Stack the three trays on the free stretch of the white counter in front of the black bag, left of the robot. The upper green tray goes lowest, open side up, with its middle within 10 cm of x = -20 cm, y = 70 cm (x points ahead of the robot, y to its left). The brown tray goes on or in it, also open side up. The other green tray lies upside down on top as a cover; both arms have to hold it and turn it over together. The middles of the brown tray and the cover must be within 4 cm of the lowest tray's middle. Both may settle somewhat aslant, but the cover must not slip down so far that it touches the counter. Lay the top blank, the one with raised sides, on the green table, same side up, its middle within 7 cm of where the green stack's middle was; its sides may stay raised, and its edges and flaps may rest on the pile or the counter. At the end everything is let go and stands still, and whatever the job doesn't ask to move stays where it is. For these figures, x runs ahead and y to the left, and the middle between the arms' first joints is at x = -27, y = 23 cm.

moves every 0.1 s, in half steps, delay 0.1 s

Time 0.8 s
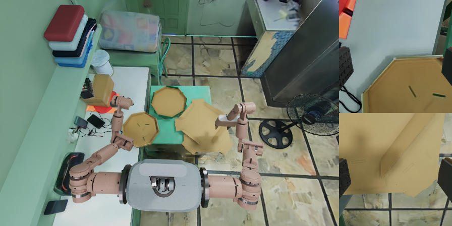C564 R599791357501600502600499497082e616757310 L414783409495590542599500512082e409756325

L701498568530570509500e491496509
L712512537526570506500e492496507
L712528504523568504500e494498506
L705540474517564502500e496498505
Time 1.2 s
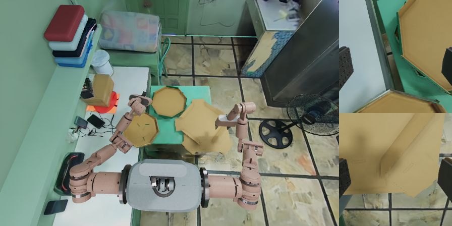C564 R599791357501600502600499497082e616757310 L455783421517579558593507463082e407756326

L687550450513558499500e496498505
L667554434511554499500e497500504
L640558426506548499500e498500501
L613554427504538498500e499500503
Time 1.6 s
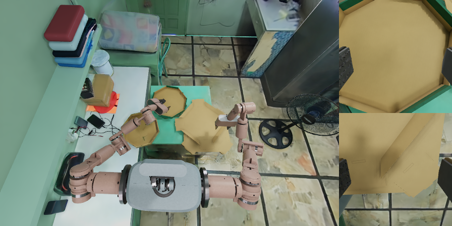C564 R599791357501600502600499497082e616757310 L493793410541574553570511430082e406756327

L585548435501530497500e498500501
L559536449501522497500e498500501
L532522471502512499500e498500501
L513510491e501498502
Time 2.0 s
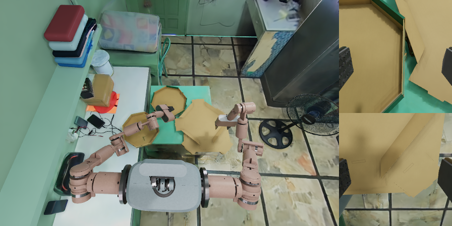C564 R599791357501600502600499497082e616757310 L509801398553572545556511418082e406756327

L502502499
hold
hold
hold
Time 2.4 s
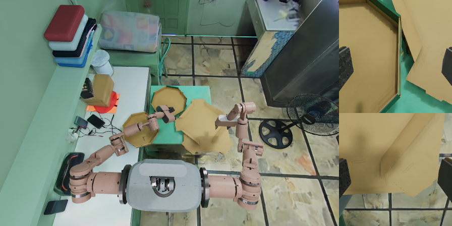C564 R599791357501600502600499497082e616757310 L509802398553572544555511417082e406756327

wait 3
L507510505500500500460
L512520509500500500460
L513524511500500500474e531514481
L515522510499500498487e535516476
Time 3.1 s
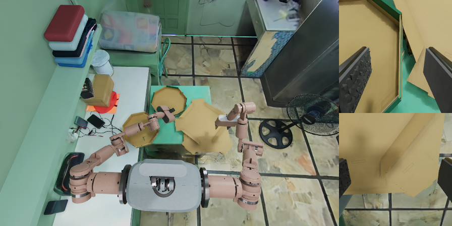C564 R599791357501600502600499497082e616757310 L510805399552573544554512417044e407756326

L515524507497498499494
L515522510
L515522510
L510516506
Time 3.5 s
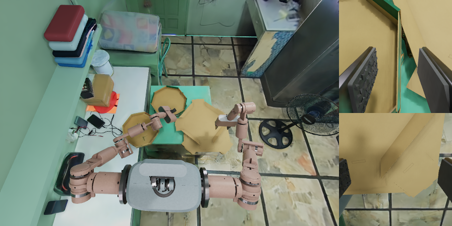C564 R599791357501600502600499497082e616757310 L513811401552573544555510417036e413758324

L511514508
L513518511e521500493
L513522511e523500492
L515522510
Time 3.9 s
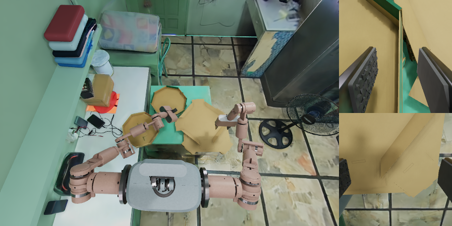C564 R599791357501600502600499497082e616757310 L515814403552573544555511417035e416757323

L515524510
L515522510
L515522510
L511514508
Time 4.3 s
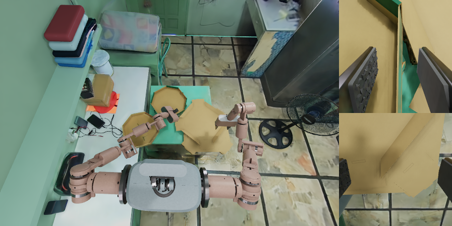C564 R599791357501600502600499497082e616757310 L518820405552573544555511417035e421756323

L510514506
L512518509
L508514507
L505502504499500498465
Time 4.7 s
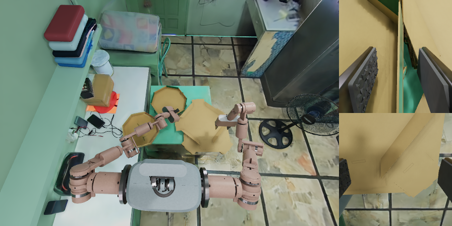C564 R599791357501600502600499497082e616757310 L519823407552573544555511417035e424754323

L501500502499500498465
L500500500500500500488
hold
hold
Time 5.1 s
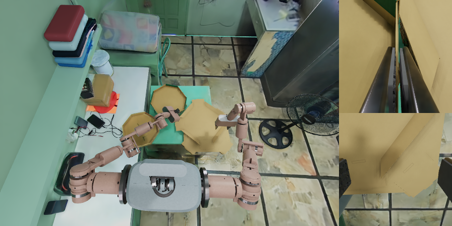C564 R599791357501600502600499497082e616757310 L520823407553573544555510417003e425753324

hold
L499484498
L498468496
L491440484
L484422470
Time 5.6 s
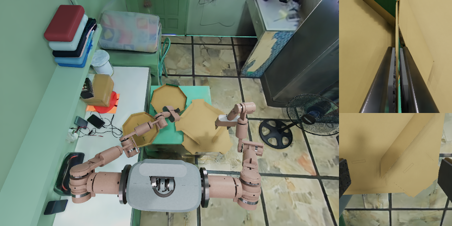C564 R599791357501600502600499497082e616757310 L520818405553573543555509417003e423754324

L474420457
L469428451
L465434444
L463436441
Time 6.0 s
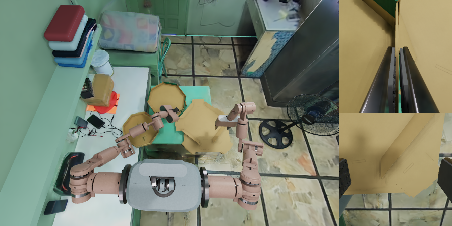C564 R599791357501600502600499497082e616757310 L515801397553573544555510417003e415758323

L462440439
L463440436
L477466462e491516484
L492492489e502512487
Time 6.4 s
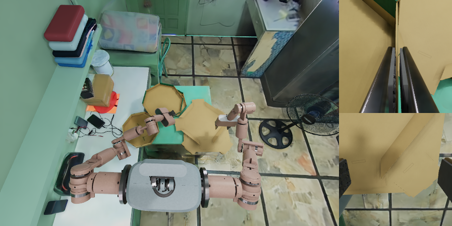C564 R599791357501600502600499497082e616757310 L508789385553573544555510417003e409761322

hold
hold
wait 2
L494500506500496500498e501502497
L472502520497484499498e500508491
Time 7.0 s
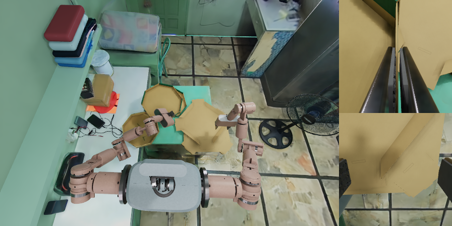C564 R599791357501600502600499497082e616757310 L507789385552573544555510417003e409763320

L441506537494468497498e501516481
L408510553491452496498e502522474
L372516559488436495498e502528467
L338524554488422495498e505532459
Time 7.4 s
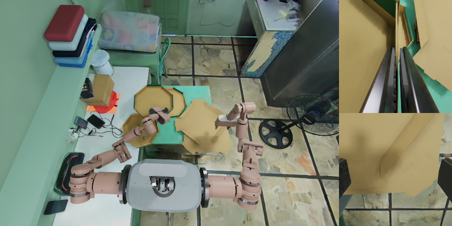C564 R599791357501600502600499497082e616757310 L492791394540574553576505435002e409766316

L304532541487410493498e504534450
L276542516485400493498e504536445
L253548483485390494498e507534442
L243552443488386495498e507534437
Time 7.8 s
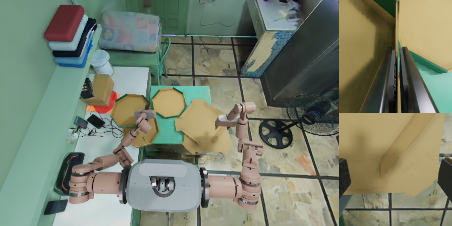C564 R599791357501600502600499497082e616757310 L449797400503579561600497500002e410773306

L243552401490384499498e505532434
L254548363492382502498e507528434
L282538335494386506498e508524436
L313526313497392511498e508520439
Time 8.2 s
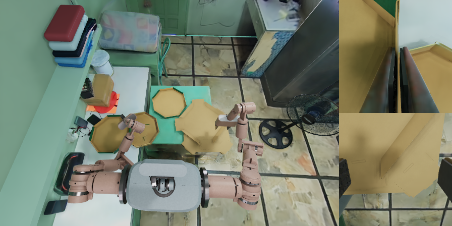C564 R599791357501600502600499497082e616757310 L397806378458582539565498576003e411779294

L351514311499402514498e508516443
L386504321500414516498e507512451
L420496346500430516498e506508460
L448494385498450513498e505506472
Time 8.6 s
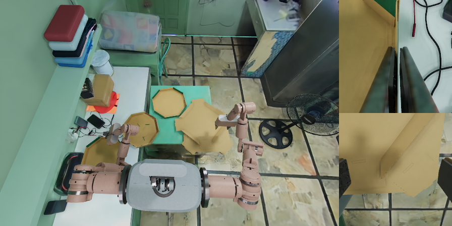C564 R599791357501600502600499497082e616757310 L368808341435576501502500600003e413782283

L474496432499472507498e503502485
L492498473499488503498e501502493
L498500492
hold
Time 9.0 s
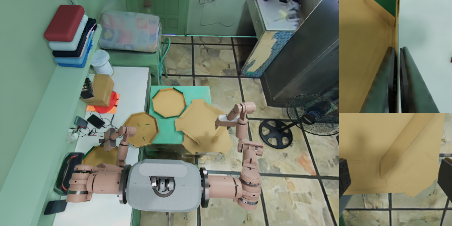C564 R599791357501600502600499497082e616757310 L363807329433573488483501599003e413783279

hold
hold
L500512500
L500524500
L500530500e469510490
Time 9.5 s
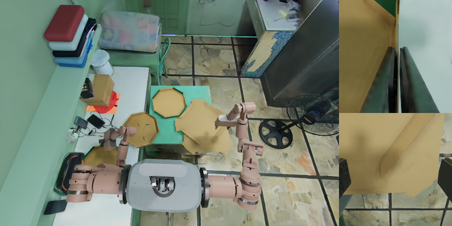C564 R599791357501600502600499497082e616757310 L363808329432573488482500598003e413783279

L499530498e459510493
L496526500
L497528499
L499520498
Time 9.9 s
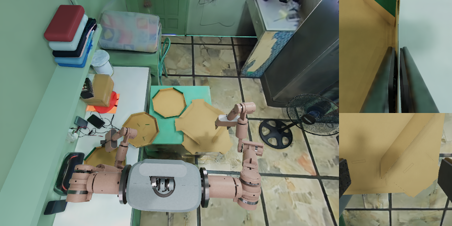C564 R599791357501600502600499497082e616757310 L363815329433573488482500598003e408784277

L501520497e470506496
L500526500e464506497
L496528500
L497528499
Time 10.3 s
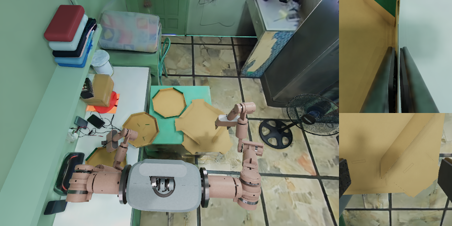C564 R599791357501600502600499497082e616757310 L363820329433573488482500598003e405785276

L500528500
L499530498e477504495
L499520498e470504498
L497516499
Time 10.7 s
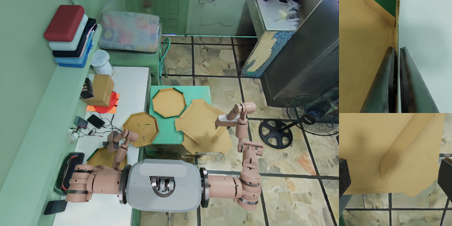C564 R599791357501600502600499497082e616757310 L364825329433573488483500598003e403785275

L498520501
L500516500
L499510498
L499504498500500500520e482502501
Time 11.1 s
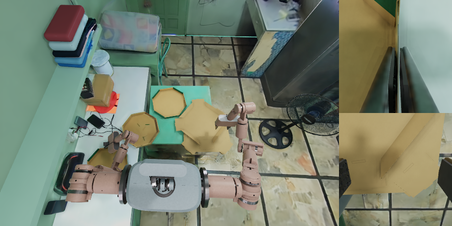C564 R599791357501600502600499497082e616757310 L363828329433573488483501598003e401785274

L500502500500500500520e481500503
L498500501501500502510
hold
hold
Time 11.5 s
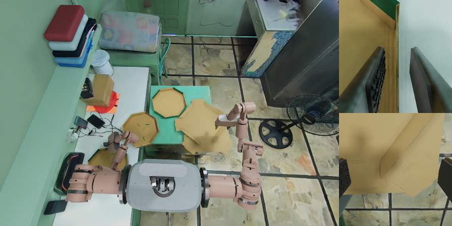C564 R599791357501600502600499497082e616757310 L363829329433573488483501599021e399786274

hold
L507478501500500500540
L513456502500500500540
L523426505502500499537
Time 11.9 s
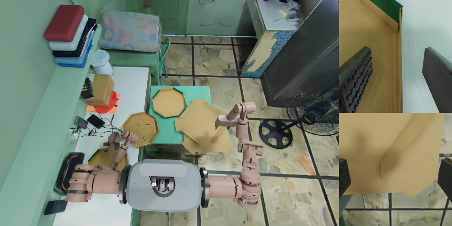C564 R599791357501600502600499497082e616757310 L364826328432573487483502599053e399785275

L529404507502500499521
L520440507502500499507
L507482505
hold
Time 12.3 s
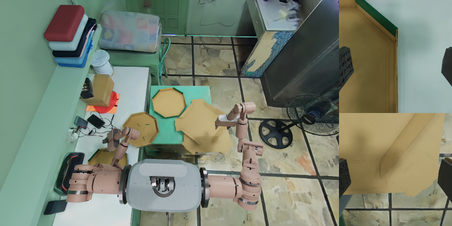C564 R599791357501600502600499497082e616757310 L368812330433573488483500599081e401784282

hold
L506502515501506502500e504500503
L527506549501522502500e511498508
L559512595503542501500e522494515
L597514636505562502500e532492521
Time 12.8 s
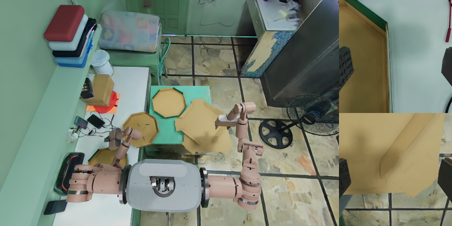C564 R599791357501600502600499497082e616757310 L371814336431572496494501600081e403784283

L640510660507578505500e539488526
L682502669508586507500e546486530
L716494662510592510500e550482529
L742484641513594511500e549480528
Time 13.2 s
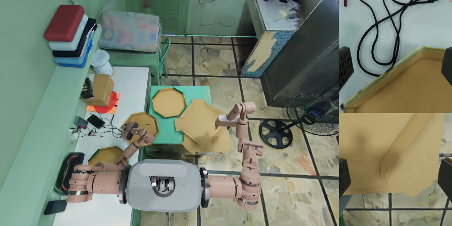C564 R599791357501600502600499497082e616757310 L402816369438569537550497587081e410781288

L751480609514590513500e547480524
L740476576514582513500e544480522
L712476546511570512500e539482517
L661480523510552510500e530484513
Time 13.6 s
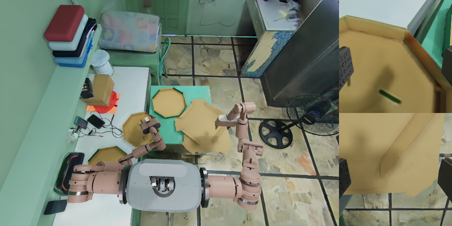C564 R599791357501600502600499497082e616757310 L451813390468560573591498541081e419778292

L597488511507530505500e518490508
L539494504504512503500e509496504
L507498501
hold
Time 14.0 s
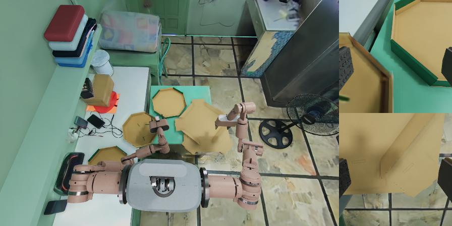C564 R599791357501600502600499497082e616757310 L470810392482556581598500522081e423776294

hold
hold
L502510495500500500460
L500520488500500500460
L499524487498500501475
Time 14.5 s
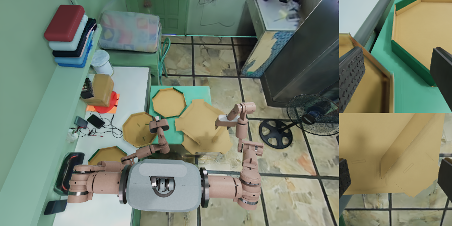C564 R599791357501600502600499497082e616757310 L469811392482555581598500522053e423776293

L500528484498500501488
L501528486499500498494e504510470
L501526486e505510468
L499524485
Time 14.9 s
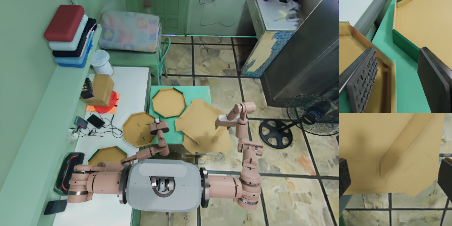C564 R599791357501600502600499497082e616757310 L469816389482556581598500522036e423778290

L499522487
L499524487
L501526486
L501526486498502501500
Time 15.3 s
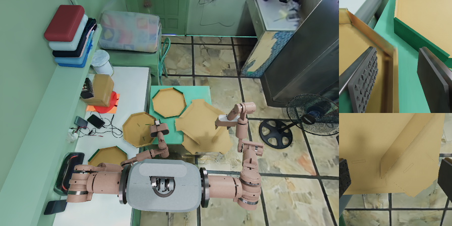C564 R599791357501600502600499497082e616757310 L469821386482556581598500522035e423779287

L499526487e500508475
L499526487e503508473
L499524485
L501524486
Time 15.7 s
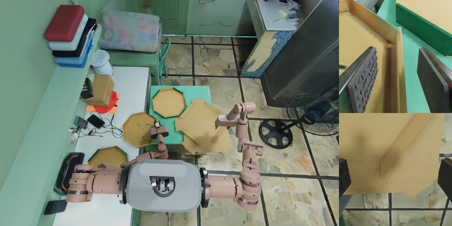C564 R599791357501600502600499497082e616757310 L469826384482556581598501521035e422780283

L499526487
L500516491500502500465
L501504497500502500465
L500500500500500500488
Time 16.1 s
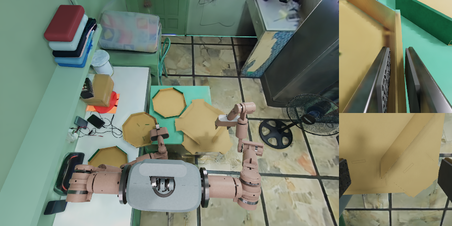C564 R599791357501600502600499497082e616757310 L469829382482556581598501521007e422780282

hold
hold
hold
L500486500
L498472501
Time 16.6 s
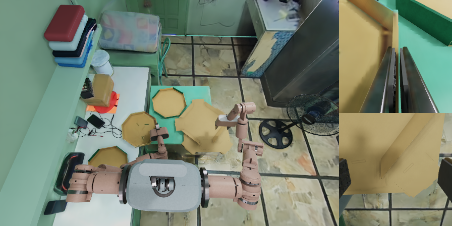C564 R599791357501600502600499497082e616757310 L469829382483557581598500521002e422781282

L490446503
L483424507
L475418509
L469420510e496502500
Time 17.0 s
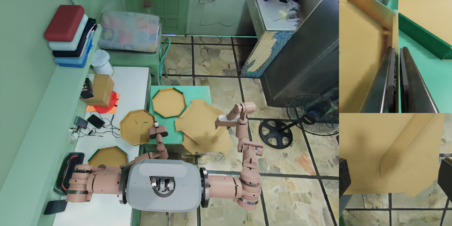C564 R599791357501600502600499497082e616757310 L467817382483557581598501520003e421781281

L462424514e493500504
L459426516
L475456509
L493486504
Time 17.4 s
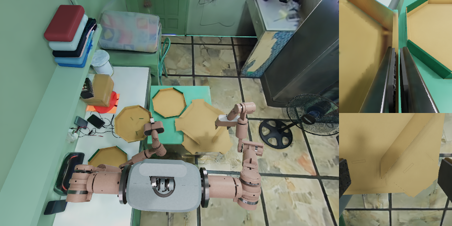C564 R599791357501600502600499497082e616757310 L460802385483556581598500520003e420781282

hold
hold
hold
hold
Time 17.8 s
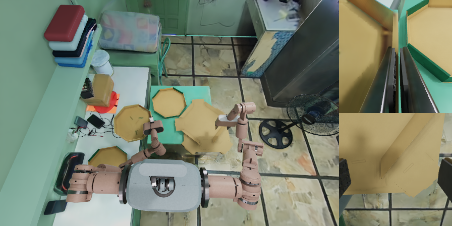C564 R599791357501600502600499497082e616757310 L460801385484557581598499520003e420781282

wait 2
L464506488499488498498e498504488
L368522451494456494498e492514452
L259536388493418492498e482522409
L193542315494392497498e478522380
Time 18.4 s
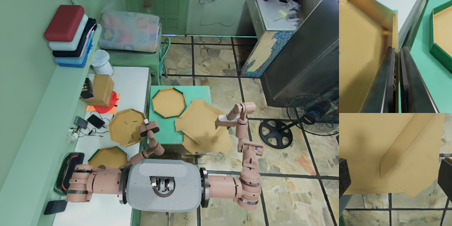C564 R599791357501600502600499497082e616757310 L441804378467559574591498542003e419782277

L312528370496432500498e486512421
L328514348497434504498e487504423
L303498303500418509498e485502410
L346498322497434511498e486500425
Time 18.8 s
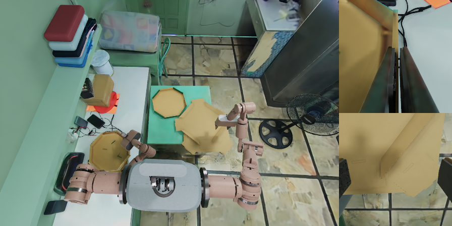C564 R599791357501600502600499497082e616757310 L395808345431559542551499586002e415785259

L442498423498474505498e493498467
L489500483
hold
hold
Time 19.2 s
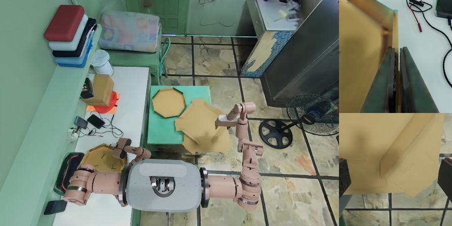C564 R599791357501600502600499497082e616757310 L381808329422557526532502595002e413785251

hold
L500510500
L500524500
L500530500e463508516
L500530500e453510523
L497526504
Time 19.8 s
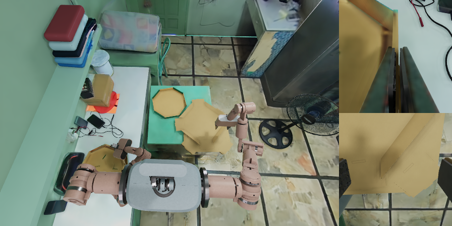C564 R599791357501600502600499497082e616757310 L382812329422557526532500595003e410786251

L498526501
L500526500e474504512
L500524500e468504517
L496514502
